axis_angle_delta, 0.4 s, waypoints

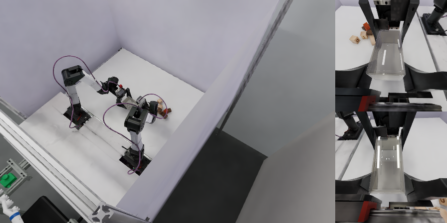R 271 -61 77, 0 98 -22, 100 0 -2, 79. L 270 9 84, 2 -97 -25, -100 -2 0, 80. Camera -210 -711 1301, 42 31 -85, 59 -81 0

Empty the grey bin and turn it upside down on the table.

right position: -0.1 -0.2 -0.7; rotation: -0.36 0.86 -0.37 0.4; gripper: 7.3
left position: -0.2 0.2 -1.4; rotation: 0.55 0.84 0.01 1.6; gripper: 7.4
